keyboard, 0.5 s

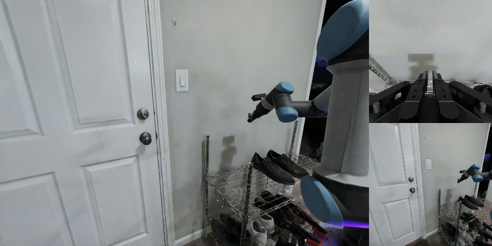R 415 244 929, -23 71 67, 92 -5 38, 10. Camera 524, -1 26 97, 100 3 0

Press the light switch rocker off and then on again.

> a115 r71 s41 i16 q1 j8 x7
